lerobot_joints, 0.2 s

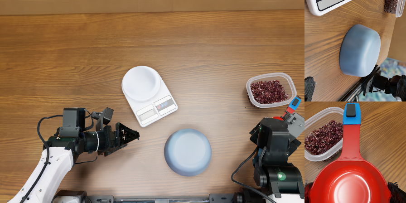R joints -2 38 27 -38 29 27, 213 -343 163, 58 -51 -63, -65 -76 2, 64. L joints -3 70 26 -25 57 -25, 199 98 112, 14 -85 -51, 12 -50 86, 85. Camera 40 11 904, 34 1 -94, -1 -100 -2
{"right_j1.pos": -1.9, "right_j2.pos": 37.9, "right_j3.pos": 27.3, "right_j4.pos": -37.8, "right_j5.pos": 28.8, "right_j6.pos": 27.2, "right_grip.pos": 72, "left_j1.pos": -2.6, "left_j2.pos": 70.5, "left_j3.pos": 26.3, "left_j4.pos": -25.5, "left_j5.pos": 56.9, "left_j6.pos": -24.9, "left_grip.pos": 95}

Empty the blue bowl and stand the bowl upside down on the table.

{"right_j1.pos": 12.5, "right_j2.pos": 44.2, "right_j3.pos": 28.5, "right_j4.pos": -41.0, "right_j5.pos": 38.9, "right_j6.pos": 41.1, "right_grip.pos": 27, "left_j1.pos": 5.1, "left_j2.pos": 67.4, "left_j3.pos": 25.0, "left_j4.pos": -31.6, "left_j5.pos": 58.0, "left_j6.pos": -18.8, "left_grip.pos": 96}
